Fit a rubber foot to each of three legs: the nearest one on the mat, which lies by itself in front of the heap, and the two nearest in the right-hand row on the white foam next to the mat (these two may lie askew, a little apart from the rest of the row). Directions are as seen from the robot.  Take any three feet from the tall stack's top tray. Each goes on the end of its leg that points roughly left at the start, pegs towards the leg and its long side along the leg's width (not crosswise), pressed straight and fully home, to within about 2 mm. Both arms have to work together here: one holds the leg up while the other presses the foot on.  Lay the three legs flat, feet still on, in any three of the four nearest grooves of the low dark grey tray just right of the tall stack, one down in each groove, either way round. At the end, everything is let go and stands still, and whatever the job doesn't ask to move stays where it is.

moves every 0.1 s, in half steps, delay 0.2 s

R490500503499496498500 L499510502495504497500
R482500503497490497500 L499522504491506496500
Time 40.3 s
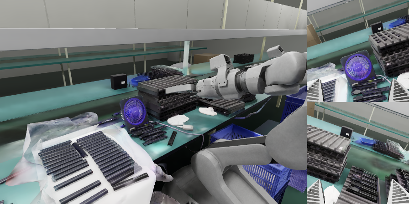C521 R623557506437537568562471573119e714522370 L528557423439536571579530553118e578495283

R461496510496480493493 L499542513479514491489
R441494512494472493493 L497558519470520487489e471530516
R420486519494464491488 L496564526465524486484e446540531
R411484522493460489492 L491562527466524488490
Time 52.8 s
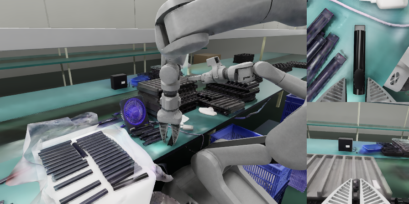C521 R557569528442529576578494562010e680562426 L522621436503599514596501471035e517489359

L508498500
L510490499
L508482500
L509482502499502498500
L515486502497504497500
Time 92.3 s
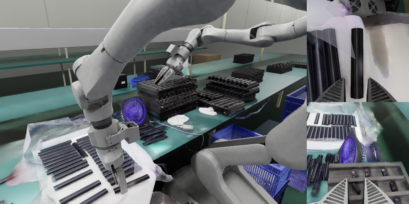C521 R508571501437570467444488582022e638516491 L477621369513599508553500415033e519476345

R502506499 L499500496500500500495
R502504499 L499500498500500500495
L500500500500500500495
L500502500500500500505
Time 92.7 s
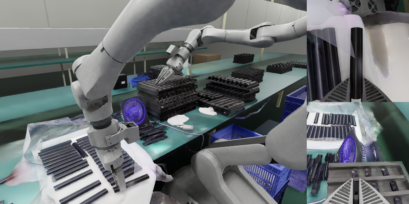C521 R508572501437570467444488582007e638516491 L477621369513599508553500415019e519476345

hold
hold
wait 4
R499494502500500500516
R497488505500500500516
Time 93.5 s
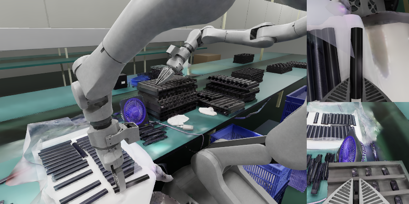C521 R508572501437570468445488583008e638516491 L477621368513599508553500415019e519476345

R496488507500500500509
R494492508
R490496509
R488496509
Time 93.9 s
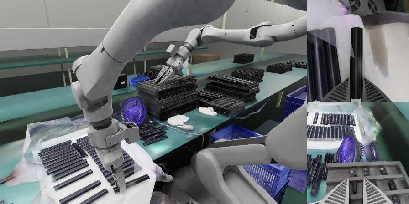C521 R508571502437571468445489583022e637516491 L477621368513599508553500415019e519476345

R490496509
R493496506
R497498503
hold
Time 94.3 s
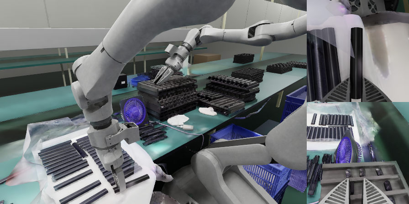C521 R506571504437570468445489583022e635514490 L477621368513599508553500415019e519476345

hold
hold
hold
R496498501
R497498503
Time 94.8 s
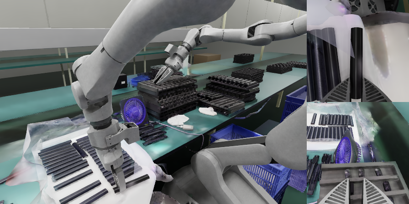C521 R506571504437570468445489583022e634514489 L477621368513599508553500415019e519476345

R495498505
R495500505
R497498503
hold
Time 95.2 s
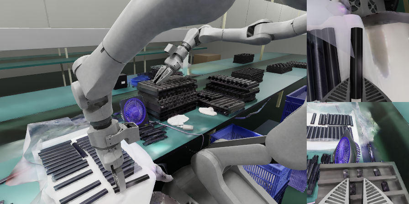C521 R505570505437570468445489583022e633513489 L477621368513599508553500415019e519476345

hold
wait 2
R503500497
R505502495
R508504492
